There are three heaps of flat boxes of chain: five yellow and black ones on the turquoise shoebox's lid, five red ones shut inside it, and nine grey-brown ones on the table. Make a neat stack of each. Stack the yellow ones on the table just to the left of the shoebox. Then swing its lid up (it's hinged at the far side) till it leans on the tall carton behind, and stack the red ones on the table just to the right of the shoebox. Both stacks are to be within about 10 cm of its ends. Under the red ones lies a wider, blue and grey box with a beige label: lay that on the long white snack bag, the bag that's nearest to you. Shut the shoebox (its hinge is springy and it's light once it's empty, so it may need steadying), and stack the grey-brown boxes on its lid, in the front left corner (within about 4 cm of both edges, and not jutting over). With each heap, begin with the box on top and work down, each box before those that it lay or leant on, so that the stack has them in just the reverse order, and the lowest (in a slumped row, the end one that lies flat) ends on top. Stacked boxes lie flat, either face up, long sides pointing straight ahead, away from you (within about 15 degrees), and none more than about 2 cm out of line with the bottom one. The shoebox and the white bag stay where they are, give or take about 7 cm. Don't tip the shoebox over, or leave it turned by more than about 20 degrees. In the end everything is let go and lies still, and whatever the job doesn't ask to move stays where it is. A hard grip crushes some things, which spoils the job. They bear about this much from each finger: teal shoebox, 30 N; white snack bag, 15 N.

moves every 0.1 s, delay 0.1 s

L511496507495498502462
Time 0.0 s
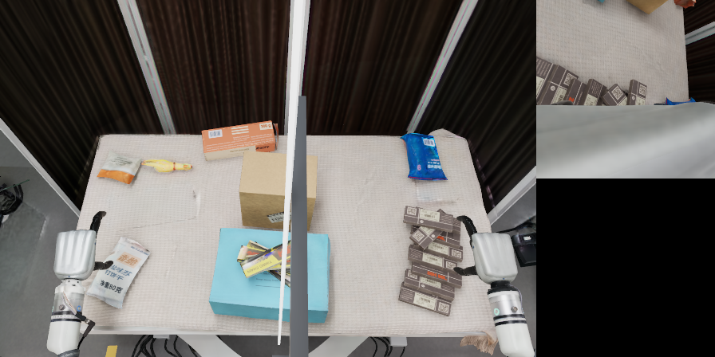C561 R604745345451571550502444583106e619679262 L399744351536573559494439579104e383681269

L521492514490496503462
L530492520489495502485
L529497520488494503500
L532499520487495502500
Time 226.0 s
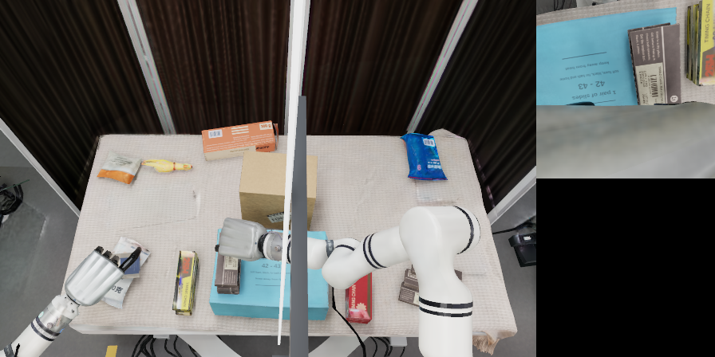C561 R484744344501600497403502523066e558645312 L413744337535576555568439540088e389700251

R534499511498514498500
R534499512498514498500
R534499512499514499500
R534500511499514499500
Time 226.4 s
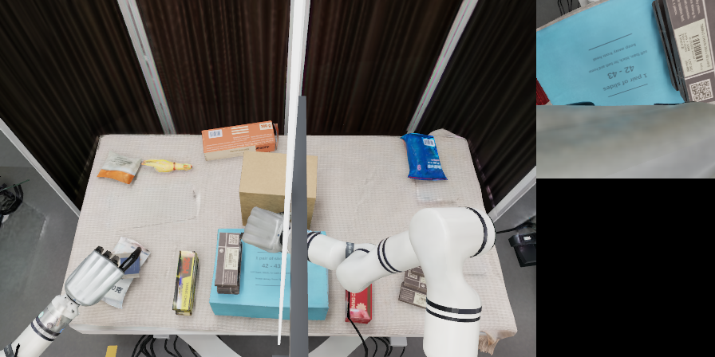C561 R496744347502600494408505540066e560641310 L413744337535576555568439540088e389700251

R535500511498514499500
R535500511498514498500
R535500512498514499500
R535499510498514499500
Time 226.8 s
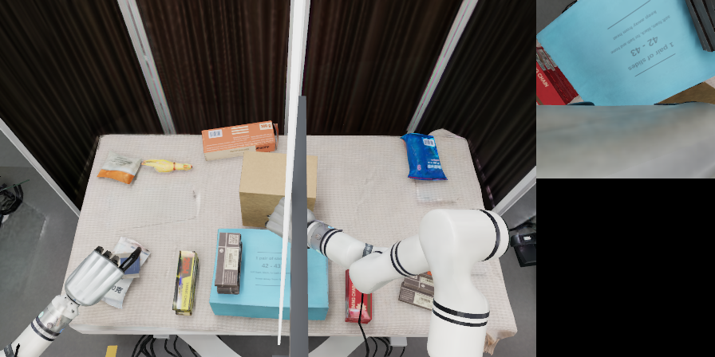C561 R512744352503600491419508558066e563638307 L413744337535576555568439540088e389700251

R536499510498515499500
R536500508498514499500
R534500508498514499500
R536500507498514498500
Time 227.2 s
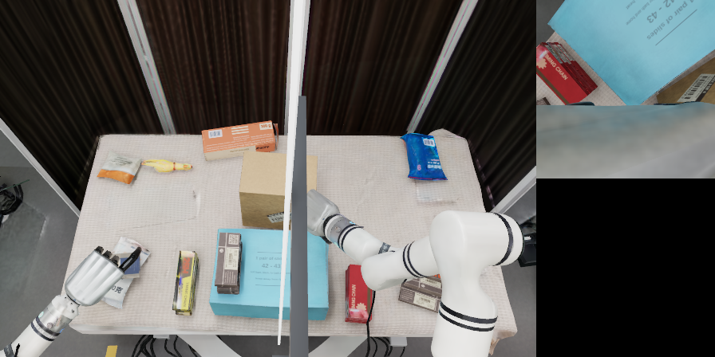C561 R526744356502599487432511573066e565635305 L413744337535576555568439540088e389700251

R536500506498514498500
R536500504498513499500
R536500502498512499500
R537500501498511499500
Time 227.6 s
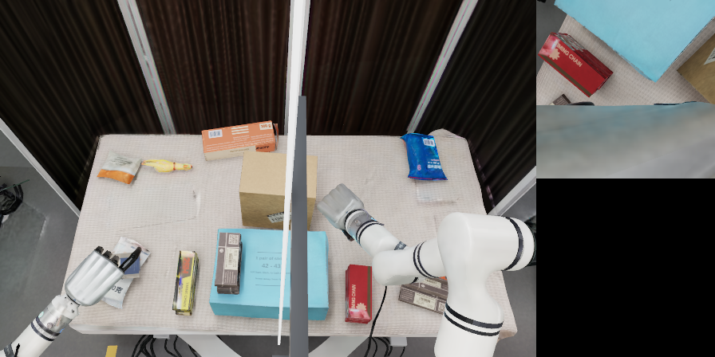C561 R540744358502599485446514583067e568633303 L413744337535576555568439540088e389700251

R536501500498511499500
R537501498498511499500
R537501496498511500500
R537501495498511500500
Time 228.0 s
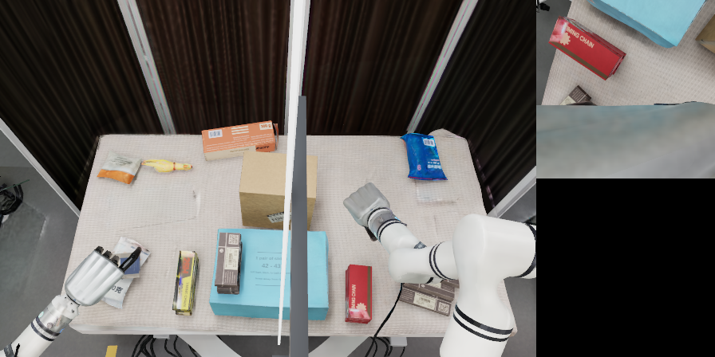C561 R555744357500598483459516590067e572632300 L413744337535576555568439540088e389700251

R536501494498510499500
R536502492498510499500
R536503492498511499500
R536505492498511499500
